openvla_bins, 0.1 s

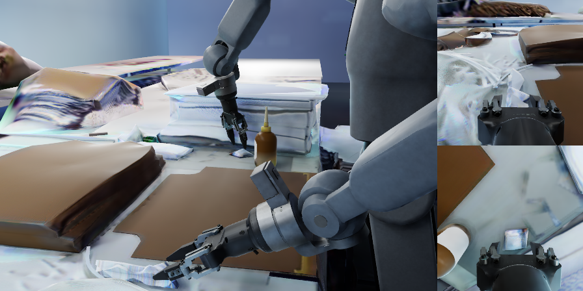R 69 -3 1424, 24 89 39, -54 -21 82, 63. L -88 201 698, -85 41 33, 25 -24 94, 58. Camera 398, -1 -97 -25

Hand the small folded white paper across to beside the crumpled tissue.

128 132 130 128 128 128 158 133 122 126 128 128 128 149
